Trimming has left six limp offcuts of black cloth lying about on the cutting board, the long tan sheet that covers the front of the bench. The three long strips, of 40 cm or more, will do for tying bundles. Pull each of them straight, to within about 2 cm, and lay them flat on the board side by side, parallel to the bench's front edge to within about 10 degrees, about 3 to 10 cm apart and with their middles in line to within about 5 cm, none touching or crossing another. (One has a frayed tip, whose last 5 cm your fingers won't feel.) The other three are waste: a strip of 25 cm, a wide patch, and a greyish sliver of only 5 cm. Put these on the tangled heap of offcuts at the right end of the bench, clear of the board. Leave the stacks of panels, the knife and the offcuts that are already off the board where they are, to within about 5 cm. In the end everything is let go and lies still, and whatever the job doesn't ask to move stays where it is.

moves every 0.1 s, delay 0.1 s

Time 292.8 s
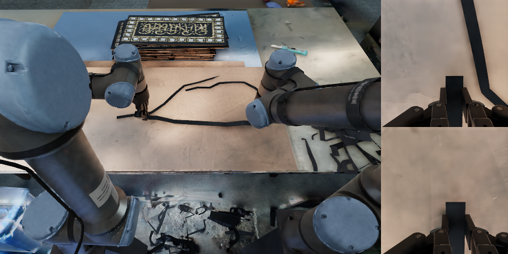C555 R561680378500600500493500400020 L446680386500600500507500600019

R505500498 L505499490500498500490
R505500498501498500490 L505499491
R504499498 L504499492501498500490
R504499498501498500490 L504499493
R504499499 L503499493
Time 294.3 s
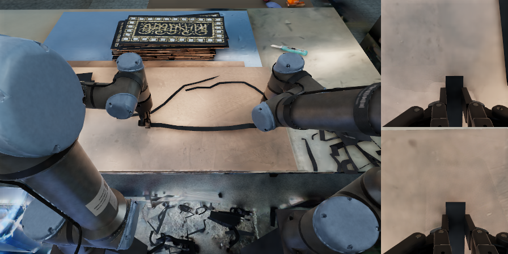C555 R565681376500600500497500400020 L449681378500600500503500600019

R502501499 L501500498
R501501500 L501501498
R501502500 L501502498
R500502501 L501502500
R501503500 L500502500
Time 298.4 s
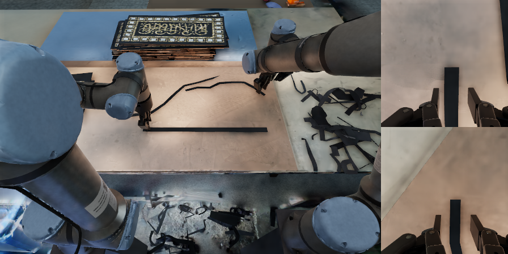C555 R576685430500600500422500438036 L451679382500600500500500600036

L526495553500492500500
L535497565499491500500
L543500571499489500500
L550504574500489500500
L554509570500488500500
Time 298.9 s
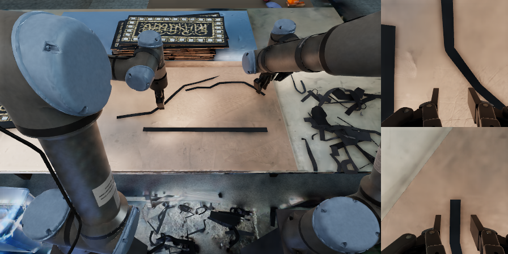C555 R576685430500600500422500438036 L466678409500600500486500599036

L556513564500489500500
L553515555499489500500
L548516544500491500500
L539514532499493500500
L526510518500496500500
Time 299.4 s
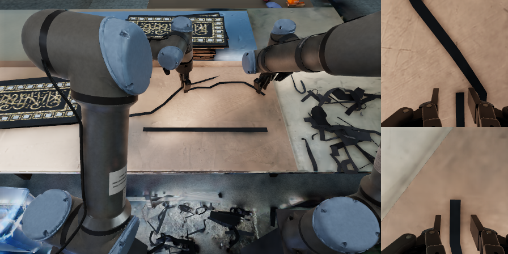C555 R576685430500600500422500438036 L489684433500600500470500596036

L512505507
L503503501
hold
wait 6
R500501500 L500501499500500500494
R499502499 L500502499500500500494
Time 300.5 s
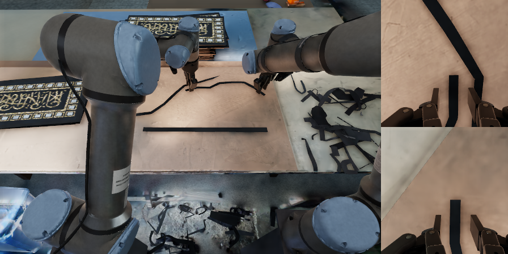C555 R576686430500600500422500438036 L492685435500600500469500595036

R499502499 L500503499500500500494
R499502499 L500503498
R499502500 L500503498
R499503499 L500503498
R499503499 L500503498
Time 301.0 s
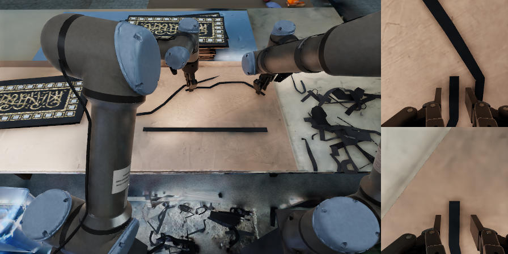C555 R576687429500600500422500438036 L492686435500600501469499595030

R499503499 L500504498
L500503498
R500502500 L500503498
R500502500 L500503498
R500502500 L500503499
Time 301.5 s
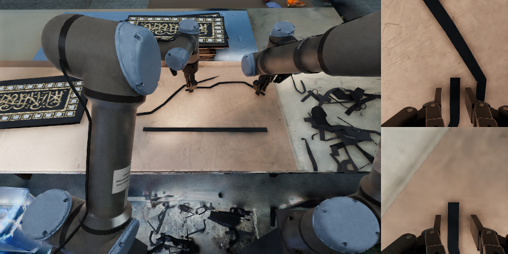C555 R575688429500600500422500438036 L492687435500600501469499595030

L500502499
hold
hold
hold
R500500500500500500464 L500500499499500500470
R500501500500500500464 L500500499499500500470
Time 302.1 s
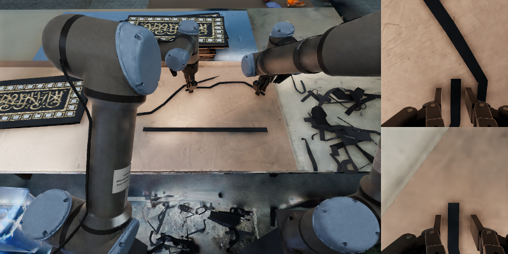C555 R575688429500600500422500438028 L492688434500600500469500595022

R500500500500500500464 L501500500500500500472
R500500500500500500480 L501500501500500500484
R500498499500500500484 L500500500500500500484
R500498500500500500484 L499500499500500500484
R500498500500500500484
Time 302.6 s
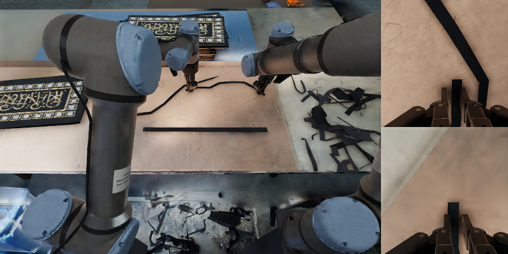C555 R575688429500600500422500438016 L492688434500600500469500595016

R499498500
R499498501
R499498501
R500498501
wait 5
R500494499 L500494500
R499489499 L500488500
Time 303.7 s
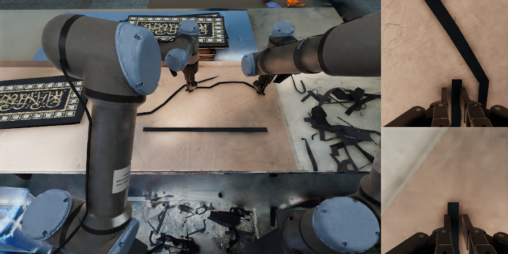C555 R575687429500600500422500438016 L492688434500600500469500595016

R497488496500498500490 L497487496500501500490
R495491493500495500490 L495489494
R494495489500493500490 L492494489500503500490
R493498487500492500490 L491496489500503500490
R493500487500492500490 L490498488500504500490
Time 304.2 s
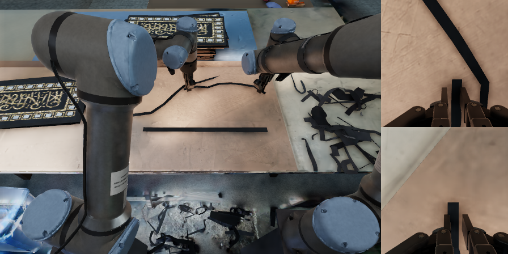C555 R573683425500600500427500431016 L489683430500600500472500596016

R493499488500491500490 L491497488
R493499489500492500490 L491498488500503500490
R492499488500492500490 L491498488501503500490
R492500488500492500490 L490499488501504500490
R493500488500492500490 L491498488500503500490
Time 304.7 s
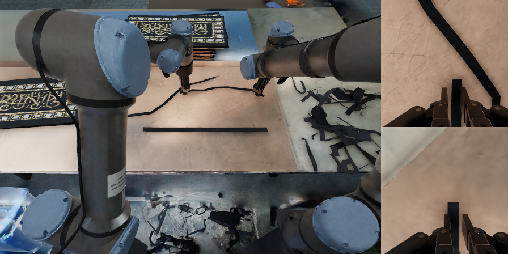C555 R570682420500600500437500422016 L484683424500600500477500597016

R493500488500492500490 L491498488500503500490
R493499488500492500490 L491498488500503500490
R493499488500491500490 L491498487501503499490
R493499488500492500490 L491498488500503499490
R493500487500492500490 L491498488500503500490
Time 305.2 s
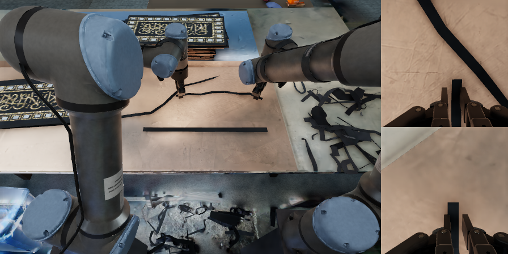C555 R567682414500600500447500415016 L480682418500600500482500598016

R492500488500492500490 L491499489500503500490
R493500488500492500490 L490499488500503500490
R493499488500492500490 L490498488500503500490
R493499487500492500490 L491498488500503500490
R492499488500492500490 L491498488501503500490
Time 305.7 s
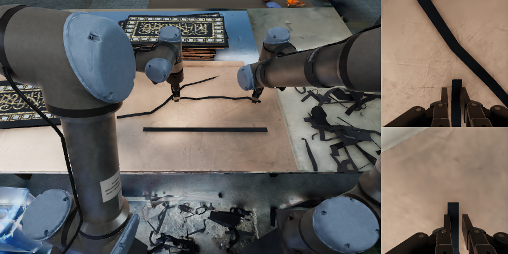C555 R564681410500600500458500409016 L476682413500600499486501599016

R492500488500492500490 L491499488501503500490
R493500488500492500490 L491498488501503500490
R493500488500492500490 L491499488500503500490
R493499488500492500490 L490498488500503500490
R493499488500492500490 L491499488500503500490
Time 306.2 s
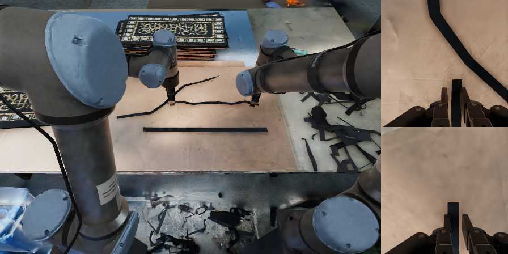C555 R560681404500600500469500405016 L471681407500600500491500600016

R493499487500492500490 L491498488500503500490
R493500488500492500490 L491499488500503500490
R493500488500492500490 L491498489500503500490
R494500489500493500490 L492499490
R494500490500493500490 L493499491501502500490
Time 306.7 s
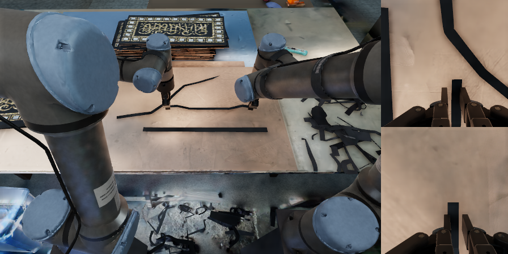C555 R557680399500600500481500402016 L467681401500600499496501600016

R495500492500494500490 L493499492501502500490
R495500492500495500490 L494499492
R496500493500496500490 L494499493500502500490
R496500493500496500490 L495499494
R497500494500496500490 L495499495500502500490
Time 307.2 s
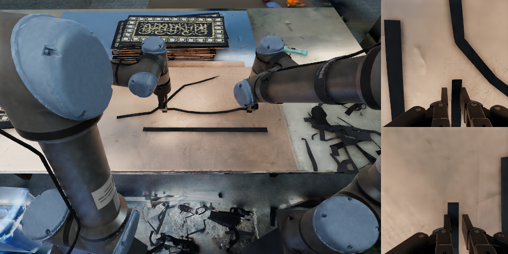C555 R555680396500600500489500401016 L464680398500600500499500600016

R497501494500496500490 L496499495
R498501495500496500490 L497499496
R498501496500497500490 L497499497500501500490
R498501497 L498501497
R498502497500498500490 L498502497
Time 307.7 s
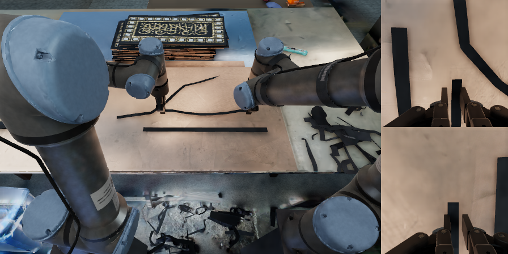C555 R554680394500600500494500400016 L462680395500600499500501600016

R498503496 L498502498501501500490
R499503496500498500490 L498501499
R499502497 L498501499
R499502498500498500490 L498501499
R498502498 L498501499
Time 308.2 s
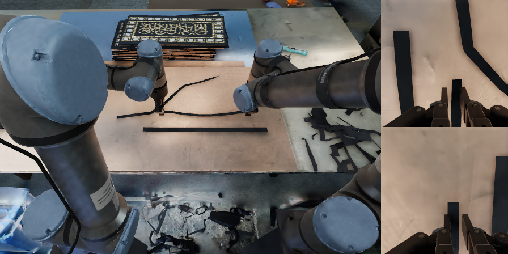C555 R553681393500600500496500400016 L462681394500600500501500600016

R499502497 L499501499
R499502497 L499501499500501500490
R500503498 L499502499
R500503499 L499502500
R500504499 L500503500
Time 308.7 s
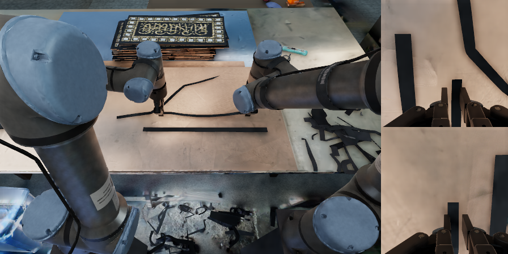C555 R553681392499600501497501400016 L461682394500600500502500600016

R500505499 L500503501
R500505499 L500504500
R501505499 L500504500
R501504499 L500503500
R501503499 L500502501
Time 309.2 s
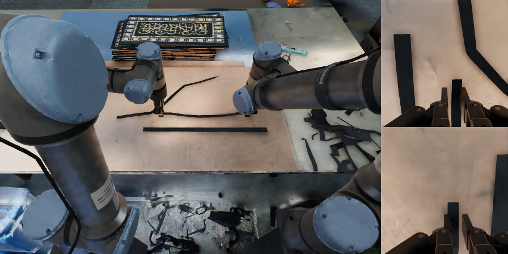C555 R553682392499600501497501400016 L461683394500600500502500600016

R500502499
R500502499
R500502499
hold
hold
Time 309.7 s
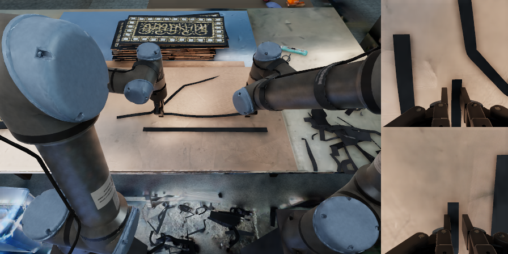C555 R553683392500600500497500400016 L461683394500600500502500600016

hold
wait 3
R500500500500499500520 L500500500500500500520
R500500500500499500520 L500500500500500500520
R500497500500499500520 L500497500500500500520
R500494500500500500512 L500494500500500500510
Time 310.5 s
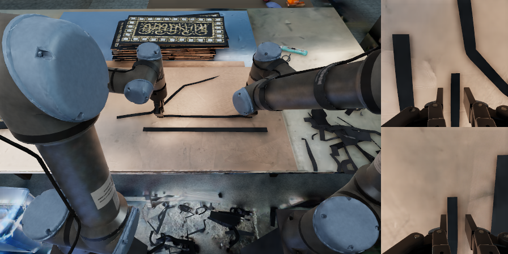C555 R553683392500600500498500400035 L461683394500600500502500600036

R500491500 L500492499
R500490501 L500491500
R500493501 L500494500
R500496501 L500496500
R499498501
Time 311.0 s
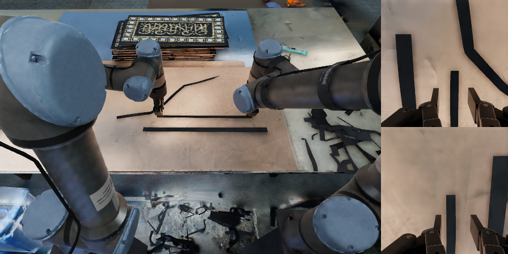C555 R553680392500600500498500400036 L461680394500600500502500600036

R499498501
hold
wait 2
L487502502500498500500
L454506507500494500500
L415511510500489500500
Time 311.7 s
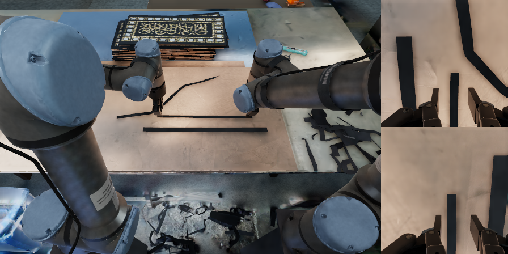C555 R553680392500600500498500400036 L455681395500600500499500600036

L392513505500487500500
L397513497500487500500
L428509493500491500500
L467504495500496500500
L492501498
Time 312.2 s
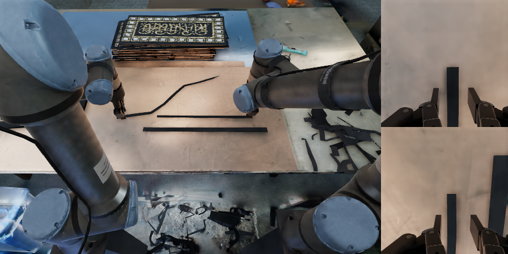C555 R553680392500600500498500400036 L417685395500600500483500599036

L500500500
hold
hold
R497500505
R489498517500497500500
R476498535499494499500
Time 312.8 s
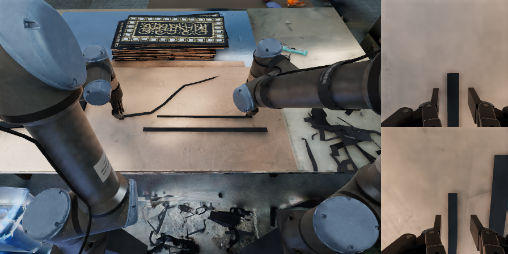C555 R550679396500600501500501400036 L417685395500600500483500599036

R464498551499490499500
R456501562500488499500
R450503568500486500500
R447507570500485500500
R446510569499485500500
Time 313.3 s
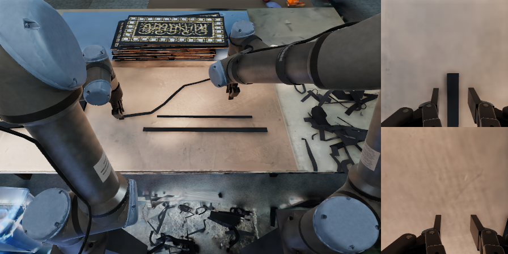C555 R531679423500600500519501402036 L417685395500600500483500599036

R449514563499485500500
R454515555499486500500
R462516544500488500500
R471514533500491499500
R482511520500495499500
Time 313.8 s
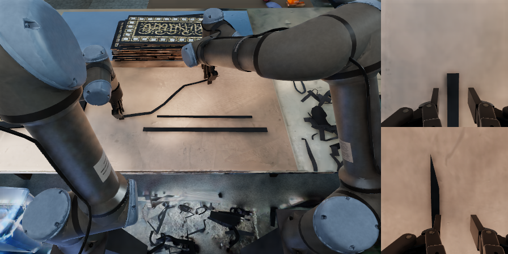C555 R511684447499600500538501408036 L417685395500600500483500599036

R493506508
R499504501
R501503499
R501503499
R501503500
R501502500
R500502500
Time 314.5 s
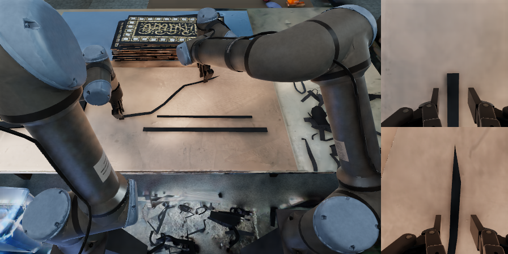C555 R509685449500600500540500408036 L417685395500600500483500599036

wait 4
R501501501 L500501500
R501502501 L500501501
R501502502500501500500 L500502501
R501502503 L500502501
R501502503500502500500 L499502501
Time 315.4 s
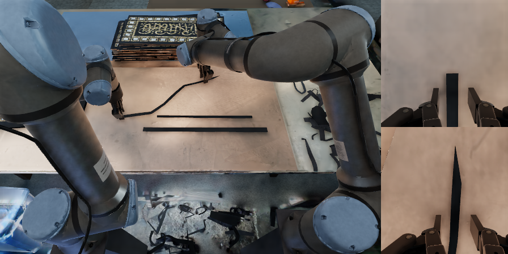C555 R510686450500600500539500408036 L417686396500600500483500599036

R501502502 L499502501
R502501502500502500500 L499502501
R502501502 L499503501
R502501502 L499502501
R501502501 L500502500
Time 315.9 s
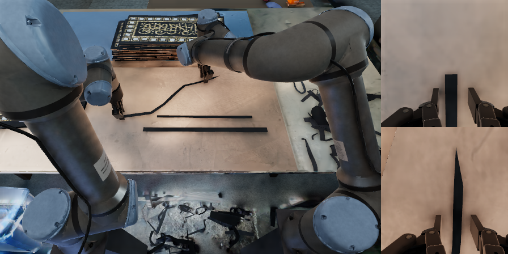C555 R510687451500600500538500407036 L417687396500600500483500599036

R501502501 L500502500
R500503501 L500503500
R500502500 L500503499
L500502499
hold
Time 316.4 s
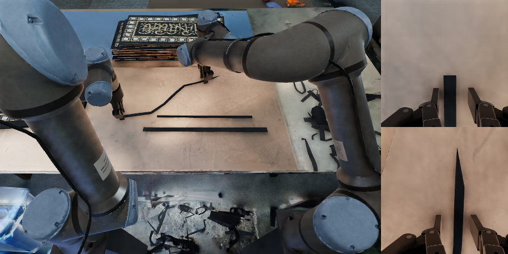C555 R510688451500600500538500407036 L417688396500600500483500599036

hold
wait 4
R500500500500501500464 L500500500500499500464
R500500500500501500464 L500500500500499500464
R500500500500501500465 L500500500500499500466
R501497500500500500480 L500500500500500500483
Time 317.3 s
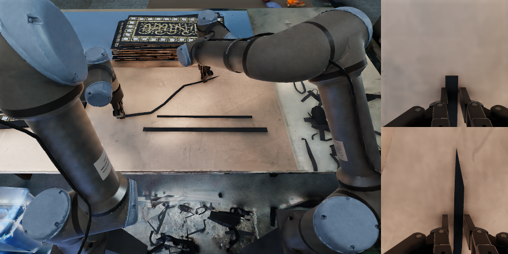C555 R510687451500600500537500407016 L417688396500600500483500598016

R501498500500500500484 L500500500500500500484
R501498500500500500484 L500500500500500500484
R500499500500500500484 L500500500500500500484
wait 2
R500494500 L500494500
R501489500 L500488500
R504487498 L501485501500499500490
R508488496 L503486503500497500490
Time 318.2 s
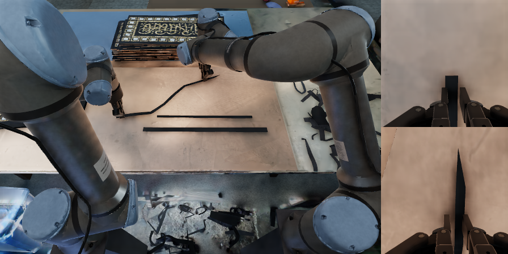C555 R511684450500600500537500407016 L418685396500600499482500598016

R512492493 L504490503500495500490
R513494493 L504492503501495500490
R513495493500499500490 L503494503501495500490
R513495493 L504494503501495500490
R513495493 L504494503500494500490
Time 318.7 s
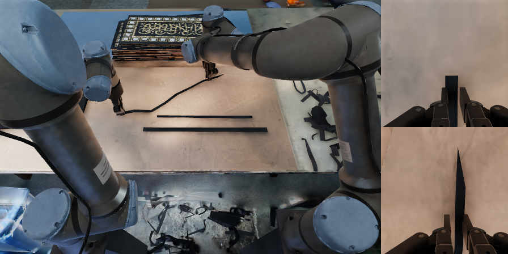C555 R517682446500600500537499407016 L419682397500600500474500596016

R514495493 L504494503500494500490
R513495492 L505495504500494500490
R513496492 L506496504501495500490
R513496492500499501490 L507496504501495500490
R514496492 L506496504500495500490
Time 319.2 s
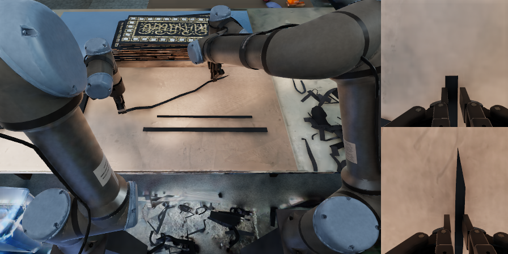C555 R523680443500600500538500407016 L421680398500600500465500594016

R513497491500500500490 L507496505
R512498490500502500490 L507497505500500500490
R513498491500503500490 L507498504
R513498491500503500490 L507498504500503500490
R512499490501504500490 L507499504500503500490
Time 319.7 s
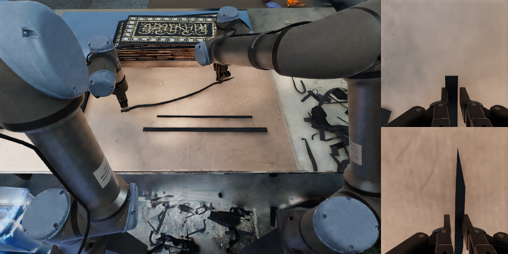C555 R529679438500600499535499406016 L424679399500600500465500594016

R512499489501504500490 L508499504500504500490
R512499489500504500490 L508499504500504500490
R512499490500504500490 L509499505500505500490
R512500489500504500490 L508499505500504500490
R511500489500504500490 L508499505500504500490
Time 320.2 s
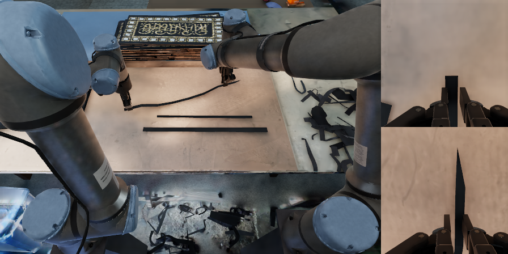C555 R534679433500600500529500404016 L428679401500600500471500596016

R511500490500504500490 L508499505500504500490
R511500490500504500490 L509500505500505500490
R512500489500504500490 L509500505500504500490
R512500489500504500490 L509500505500504500490
R512500489501505501490 L509500505500504500490
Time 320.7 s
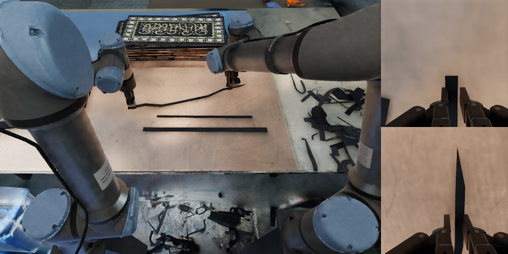C555 R539679428501600499523499403016 L431679403500600500477500597016

R512500490501505501490 L509500505500505500490
R512500489500504500490 L509500505500504500490
R511500490500504500490 L509499504500504500490
R512500489500504500490 L509499504500504500490
R512499490500504500490 L509499505500505500490
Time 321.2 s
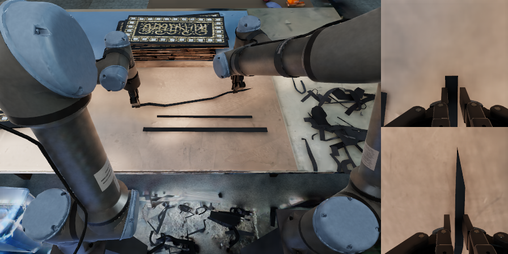C555 R544679423500600500516500401016 L435679405500600500483500599016

R512499489500504500490 L509500505500504500490
R511500489500504500490 L509500505500504500490
R512500489500504500490 L509500505500504500490
R512500489500504500490 L509500505501505500490
R512500489500504500490 L509500505500504500490
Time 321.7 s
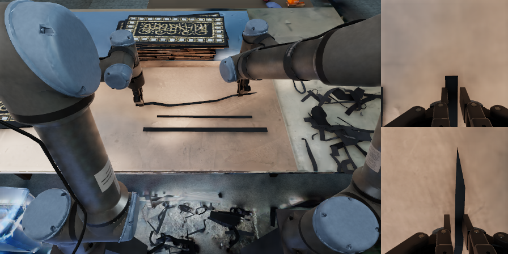C555 R550679417500600500510500400016 L440680407500600500490500600016

R511500490500504500490 L509500505500504500490
R507500494 L506500503
R507500495500502500490 L505499502500503500490
R507500494501502500490 L505499503
R509500492501503500490 L506499504500503500490
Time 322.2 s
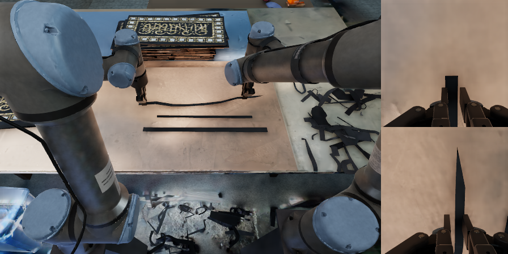C555 R554680414500600500505500400016 L443680408500600500495500600016

R507500493500503500490 L506500504501503500490
R507500494500503500490 L505500503501503500490
R506500494 L505500503
R505500495 L504500501499502500490
R504500497500502500490 L504499502
